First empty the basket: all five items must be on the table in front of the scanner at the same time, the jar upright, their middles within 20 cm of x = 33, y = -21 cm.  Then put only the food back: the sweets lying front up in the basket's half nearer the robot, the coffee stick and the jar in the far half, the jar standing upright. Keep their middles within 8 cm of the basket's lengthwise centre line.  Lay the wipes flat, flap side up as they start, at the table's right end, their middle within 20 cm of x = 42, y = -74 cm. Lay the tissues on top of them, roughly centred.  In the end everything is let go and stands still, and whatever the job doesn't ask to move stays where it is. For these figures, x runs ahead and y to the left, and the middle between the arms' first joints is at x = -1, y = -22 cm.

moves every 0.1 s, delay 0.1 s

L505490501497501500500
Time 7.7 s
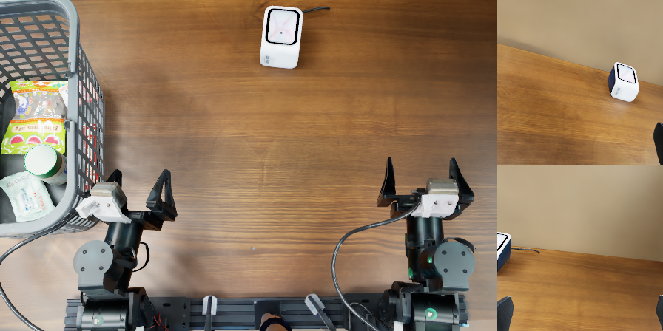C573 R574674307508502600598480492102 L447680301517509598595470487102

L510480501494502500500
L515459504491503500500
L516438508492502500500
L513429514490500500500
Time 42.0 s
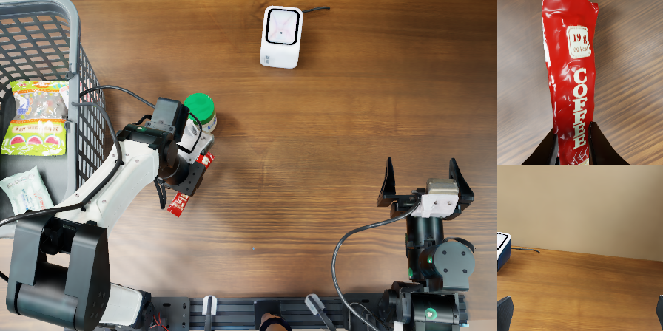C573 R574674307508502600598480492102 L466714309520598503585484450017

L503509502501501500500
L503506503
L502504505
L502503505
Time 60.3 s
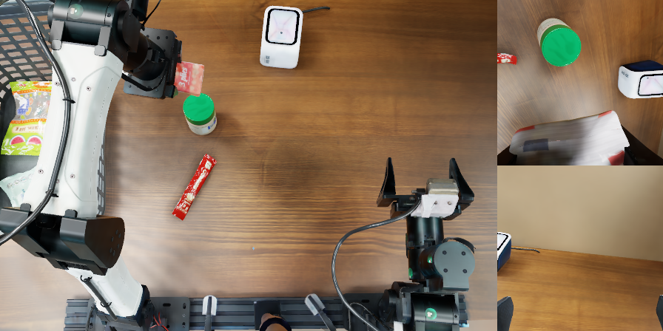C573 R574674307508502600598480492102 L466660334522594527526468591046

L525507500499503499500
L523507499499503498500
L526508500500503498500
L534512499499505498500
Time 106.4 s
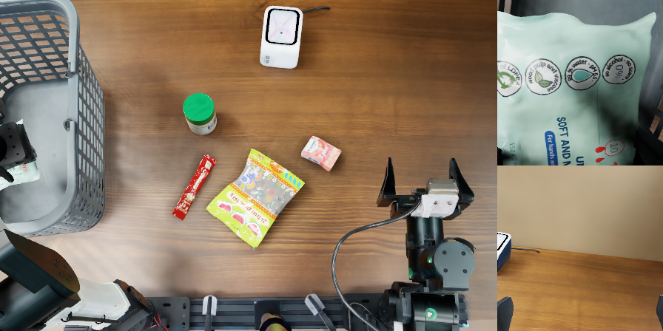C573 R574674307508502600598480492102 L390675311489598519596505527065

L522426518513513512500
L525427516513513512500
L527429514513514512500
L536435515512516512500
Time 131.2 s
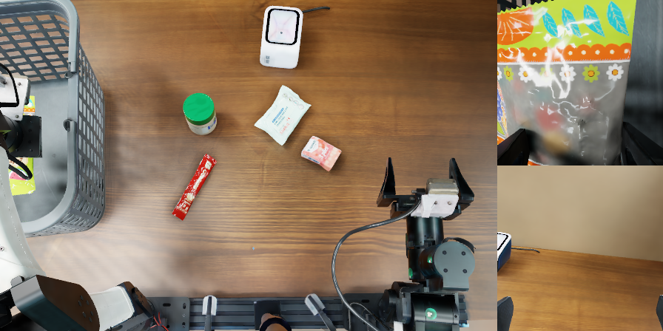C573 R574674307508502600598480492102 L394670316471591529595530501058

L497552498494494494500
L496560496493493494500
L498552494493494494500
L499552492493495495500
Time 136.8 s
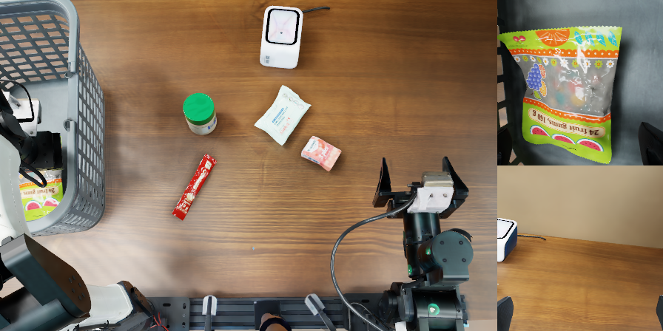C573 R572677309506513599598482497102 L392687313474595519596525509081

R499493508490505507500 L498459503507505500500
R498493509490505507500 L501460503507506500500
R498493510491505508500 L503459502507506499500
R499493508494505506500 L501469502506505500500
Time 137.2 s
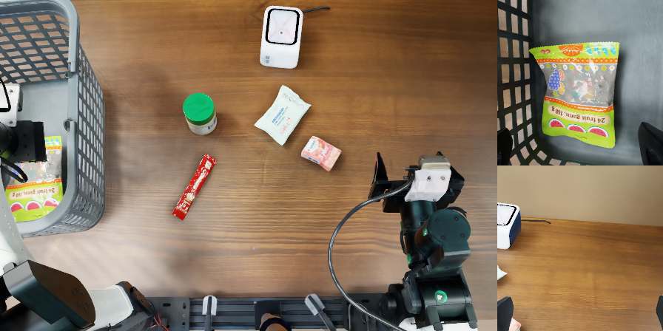C573 R570678311506528596599487498102 L392672313474593526597525507081

R498493509494505506500 L504470503506506500500
R496494510493505506500 L509469501506506499500
R494493512491505507500 L512462502507507499500
R496493509494505506500 L509469502507506500500
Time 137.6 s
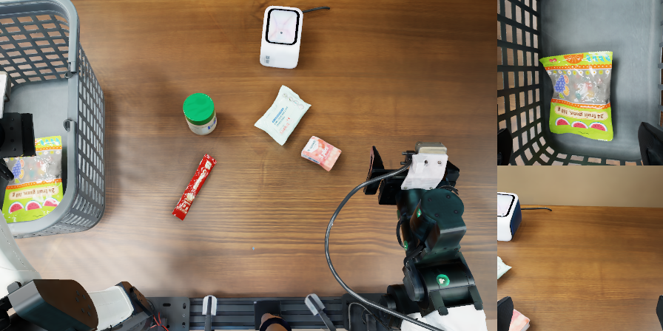C573 R568679314507539592600491497102 L393660313476591533597524505081

R495492510494506506500 L514471503507506500495
R493494512493506506500 L521474503505507499495
R491495515492506506500 L525469504506508499494
R495494511495506505500 L520475505506507499500
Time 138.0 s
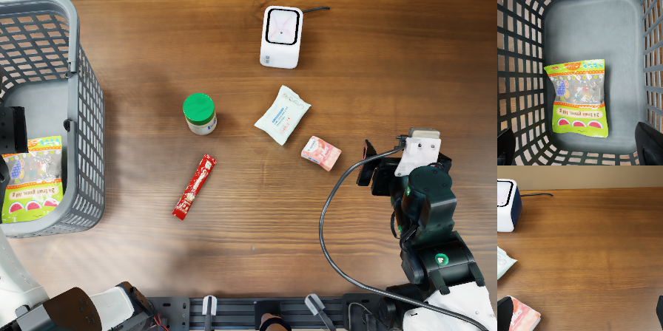C573 R565681317507550587600495495102 L397649312477589540597524502076

R494495511495506505500 L524478504506507499491
R491496512493507505500 L531482504504508498493
R488495516492507506500 L539480505505509497500
R492495513495507505500 L528484505505506497500
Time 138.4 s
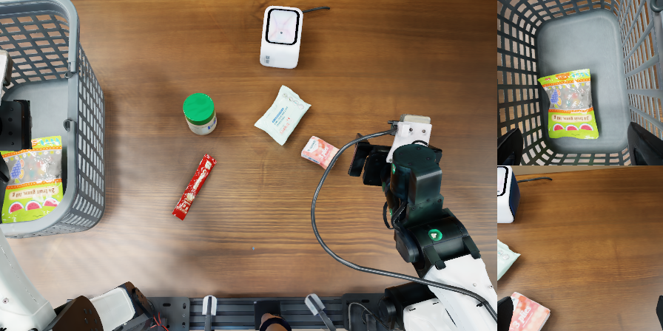C573 R562683320508560580600498492102 L406641313480586546597525496067

R491496512495507505500 L530490505504506496495
R488496513494508505500 L536496505502507496495
R485498516492508505500 L544498505501509495495
R490497513495507504500 L533499503501506496500
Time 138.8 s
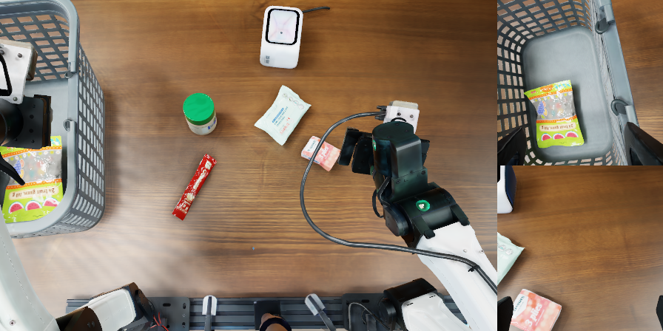C573 R558685323509569572599500487102 L417636314486584552597523488062

R489496514496508504500 L531504503500505496492
R486498514494508504500 L535510504499506495494
R482500517492508505500 L541516503497508495500
R487498514495507504500 L530517503497505496500
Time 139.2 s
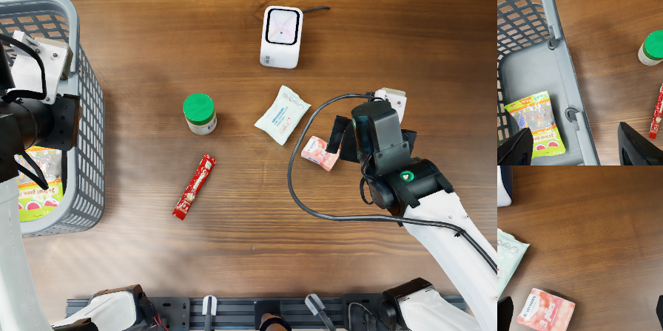C573 R553688327511577563598501482102 L430635314495584555596520479054

R486498515496508504500 L527523504496504496495
R482499516494508504500 L529529504495504496495
R478501519492508505500 L534535502493506496495
R484500515495507504500 L524529502494504497500
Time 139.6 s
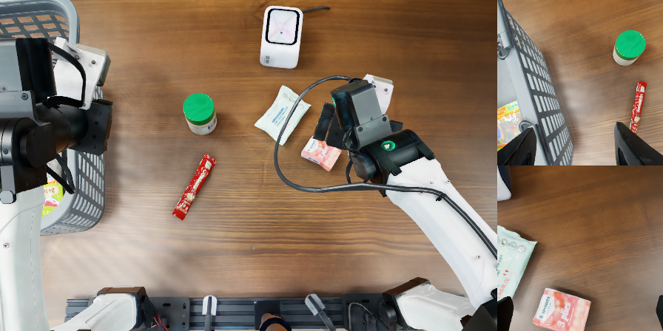C573 R548689331512583555597502476102 L441640315502585553595515472049

R482500515495507505500 L521532501494504497500
R478501515493507505500 L522537501494504497500
R473503519492508506500 L526544499492506497500
R478503515494507506500 L521536498493504497500
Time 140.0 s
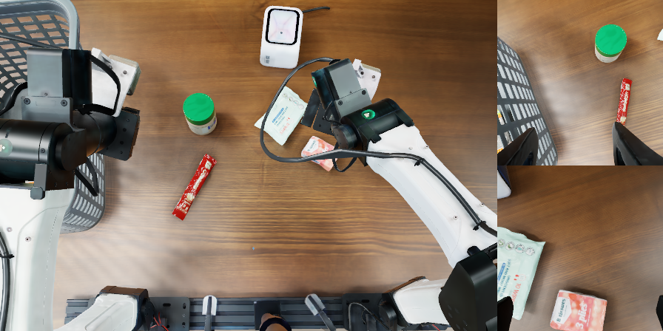C573 R543691335514588546595501470102 L448648316507586550593512466048

R478504514494507506500 L518538497493504497500
R476505514493507506500 L518541497493504497500
R471507517492507507500 L520548496492505496500
R476507512494506506500 L517540496492505497500
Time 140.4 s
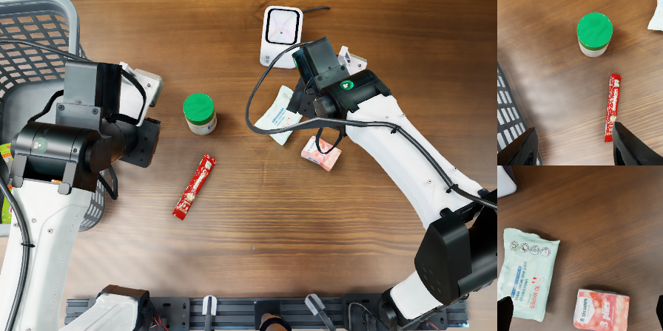C573 R537693339513592537593502464102 L454659316511588546592508462048

R477508511493507506500 L515541494492505497500
R476509510492508506500 L516544495493505497500
R472512513491508506500 L517552493491505497500
R477512509493506505500 L514542492492504497500
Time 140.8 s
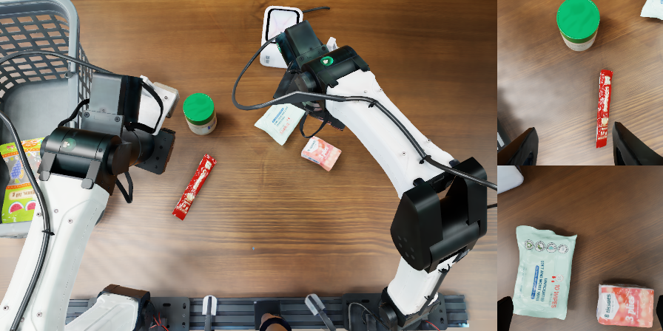C573 R531696343511596527590502457102 L458670316515590541590504458048

R478513507493507505500 L513542492492504497500
R479514506492507505500 L514547492492505497500
R476517507491508505500 L516554489490506497500
R480516505493507504500 L513546489490505498500
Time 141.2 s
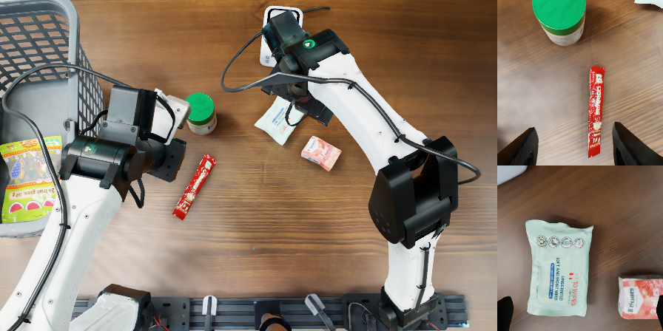C573 R526700345509598518587501451102 L461681315519591538589500454048

R482518503494506503500 L512547488490505498500
R484519501494506503500 L511547488492504497500
R485520501494505503500 L510549486491504498500
R488517500495504502500 L508539486491504499500
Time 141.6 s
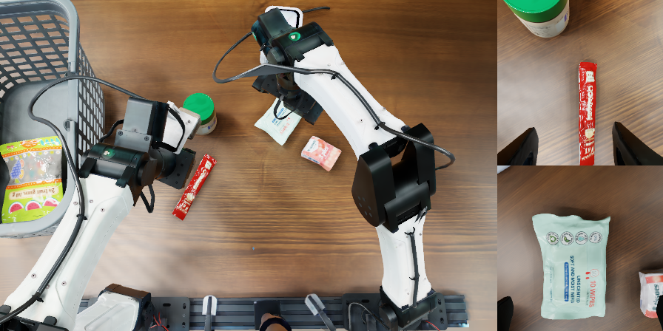C573 R521705347507599511584500446102 L464692314522591534587497452047

R491514499497503501500 L507534487492503499500
R493510499 L506532489493503499500
R494510499 L505533488493503499500
R495512499 L504531487493503499500
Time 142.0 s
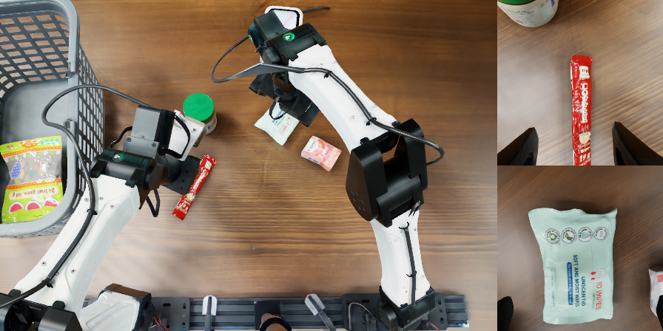C573 R520708347506599508583499444102 L466698313524592531587494450047

R496514498 L504528487493503499500
R497514496497501500500 L503523489494502500500
R498514495496500499500 L503523489494502500500
R498513494496500499500 L503523490495502500500
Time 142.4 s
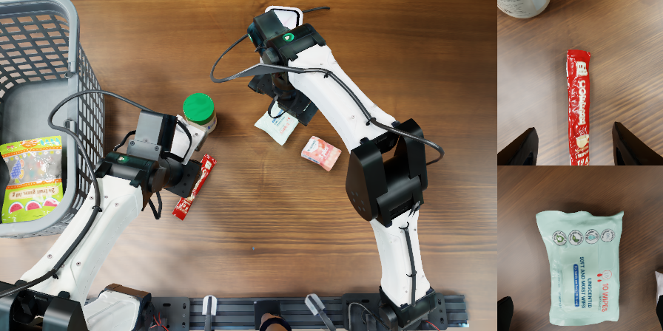C573 R519708348505599510583501444102 L466702312525592530586493450047

R499513495497500499500 L502526489494502500500
R499511495497500499500 L502526488494502500500
R499511495497500499500 L502523488494502500500
R499509495 L502520489494502500500
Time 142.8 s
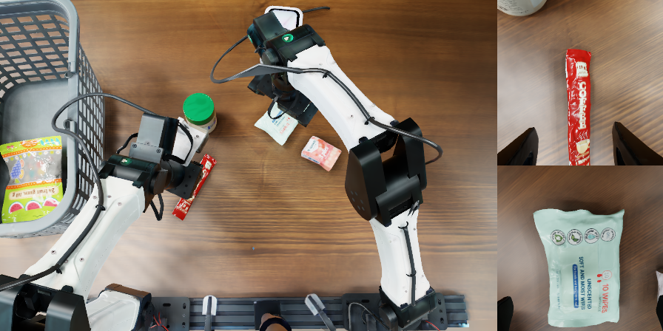C573 R519710347505599509583501444102 L466705312525592530586493450047

R499507496 L502517490494502500500
R499504498 L502517490494502500500
L502516490495502500500
L502516490495502500500
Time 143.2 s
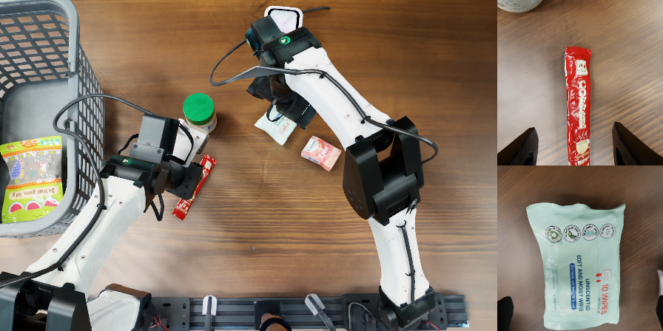C573 R519712346506600507583499444102 L466706312525592529586493450047

L501513491496502500500
L501507495
L501503498
hold
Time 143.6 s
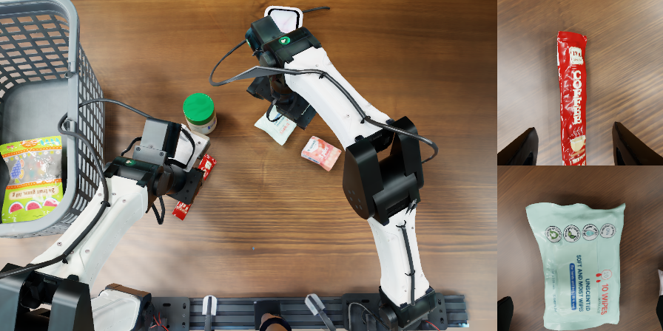C573 R519712346506600507583499444102 L467709310525593525586490449047

hold
hold
hold
hold
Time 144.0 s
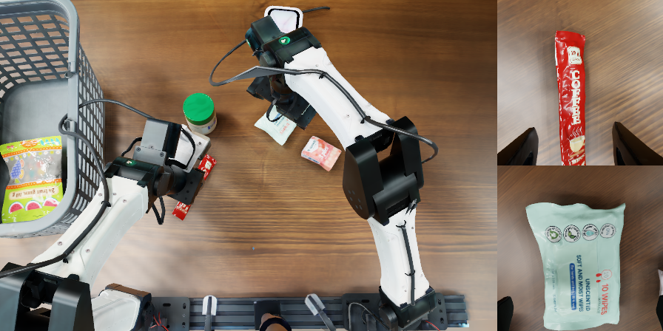C573 R519712346506600507583499444102 L467709310525593525585490449047

R498511500 L500509500500501500500
R497520501500498500500 L501517500500503500500
R498520499 L500516498
R499520498 L499515497
R499517499 L500513500
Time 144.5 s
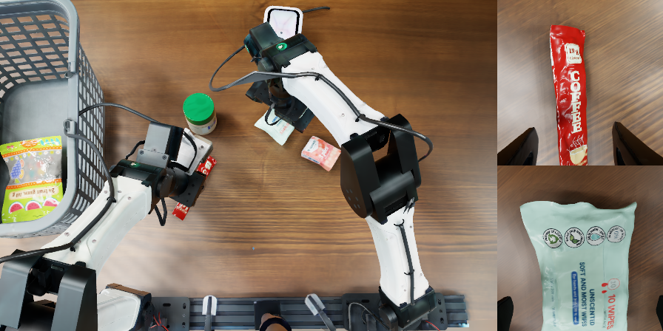C573 R518717346506600506583499444102 L467714310526593524584491447047

R499516500 L499514500
R500515499 L499511499
R500512499 L499508499
R499510500 L499507500
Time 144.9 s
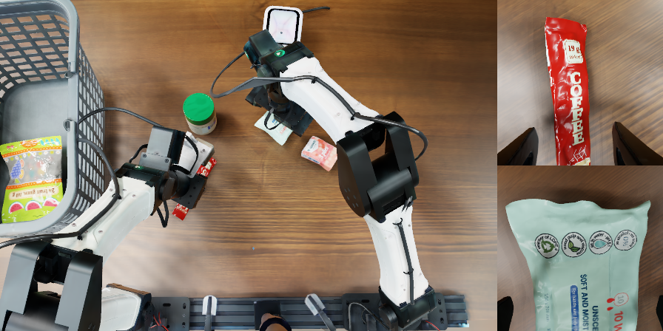C573 R518722346506600507583499444102 L467718310526593524584491446047

R499510500 L499507500
R500510500 L498507499
R500509499 L499506500
R500507499 L499505500
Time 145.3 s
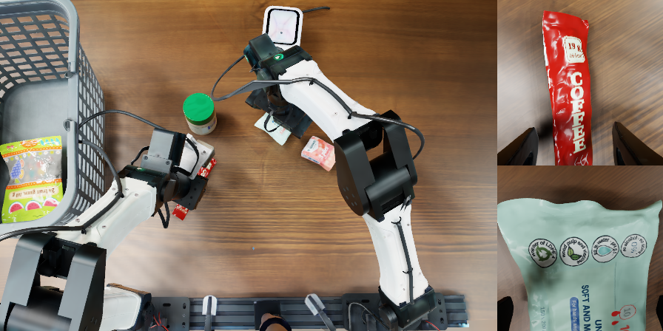C573 R518725346506600507583499444102 L468720310526593524584491446047

R500505500 L498504500
R499504500 L498505498
R499503500500498500495 L498505497498500501495
R500502500500498500495 L498505497498500501495
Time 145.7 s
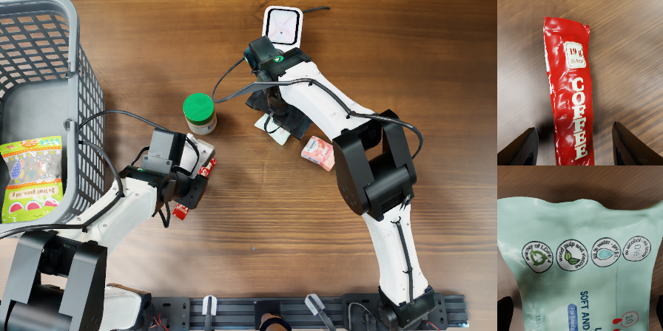C573 R518726346506600506583499444101 L468721310527593526583491446046

R500502500500499500491 L498504496498500501491
R500502500500499500491 L498504496498499500491
R499501500500499500491 L498504496498499500491
R499501500500499500491 L499504496497499500491
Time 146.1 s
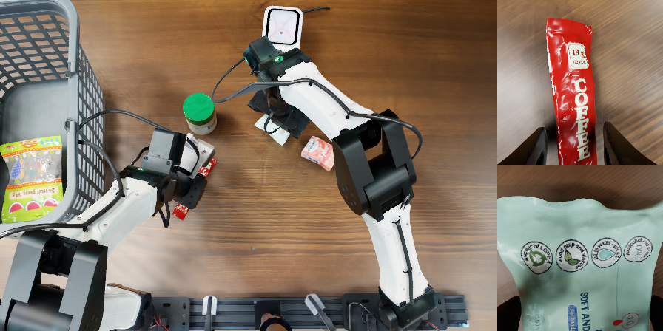C573 R518726346506600506583499444089 L467721311526593526583492445034

R500501500500499500491 L499504496497499500491
R500500500500499500491 L500503496498500499491
R500500500500499500491 L500503495497500499491
R500500500500499500491 L500503495497500499491
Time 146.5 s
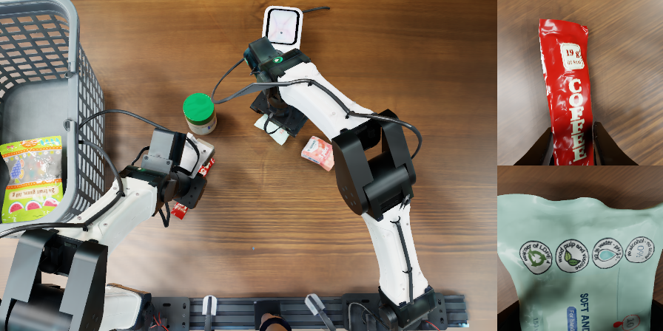C573 R518727346506600506583499445076 L467721311525593526584493446021

R500500500500499500491 L501503495497500499491
R500500500500500500491 L501503495498500499492
R500499500500500500491 L501503495498500499495
R500500500500500500491 L500503495497499499495
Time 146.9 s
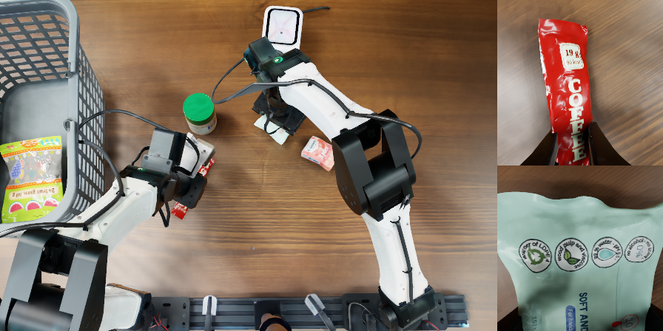C573 R518727346506600506584499445066 L467721311525593526583493445018

R500500500500500500495 L500503495497499499506
R500500500500500500495 L500503495
R500500500500500500495 L500503496
R500500500500500500506 L501503496
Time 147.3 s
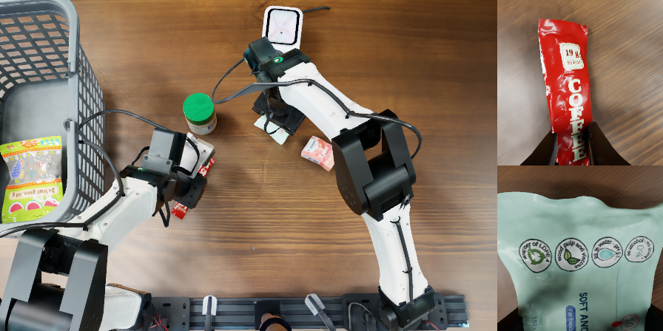C573 R518727346506600506584499445066 L467721311525593526583493445018

L501503495
L501503495
L501503495
L501503495
L500503495
L500503495
R500488500 L501491495
R500477500 L501480496
R500463502 L500458500
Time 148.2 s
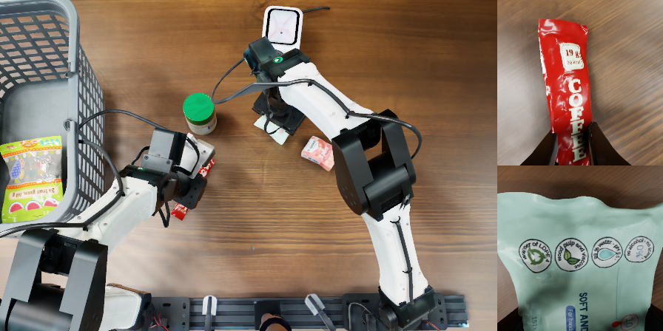C573 R518727345507600505584497445066 L467721309526594523583491445018

R497450509504500502500 L499437513505497499500
R502451512505497503500 L499427528512495498500
R510456511505495504500 L498427534515493498500
R516460508504494504500 L494435528512491498500
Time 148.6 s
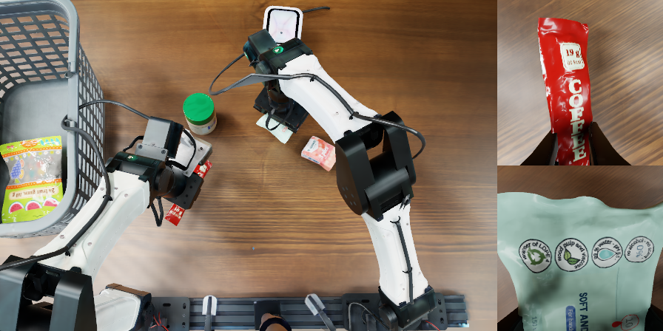C573 R519720343509600500585492448066 L467706307525595517584488447018

R515460510506496504500 L493450523511491499500
R521462509505496503500 L491449523511490499500
R525466505504494503500 L488445519510489500500
R529469502502493503500 L485438522512488500500
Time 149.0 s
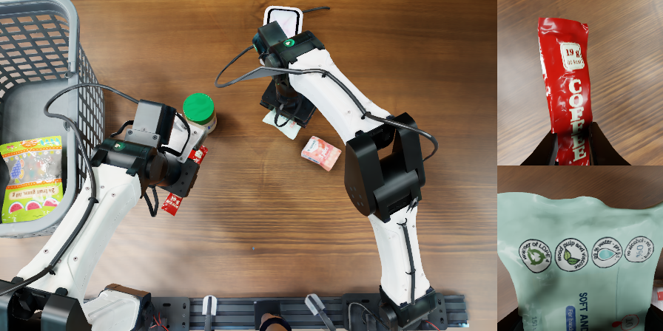C573 R523716344507600501588494453066 L466697309525595519587487452018

R525472503503495502500 L487446521513490500500
R524473503503494503500 L485447519512490501500
R525474500502493503500 L483445516511489501500
R529474500502492503500 L481438518512487501500
